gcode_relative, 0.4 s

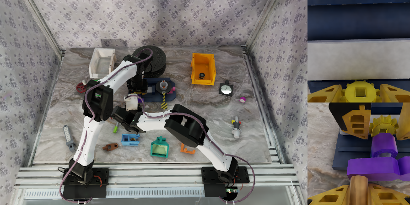R 342 108 32, 84 3 -54, 4 -100 0, 14. L 414 83 41, 3 0 -100, -1 -100 0, 32. Camera -161 -6 947, 49 1 -87, -1 -100 -1

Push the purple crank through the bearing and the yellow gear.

T1 G91 G1 X3.7 Y0.0 Z2.1 A0.0 B0.0 C0.0 S11.1
T2 G91 G1 X0.4 Y-0.2 Z0.6 A0.0 B-0.1 C0.0 S28.8
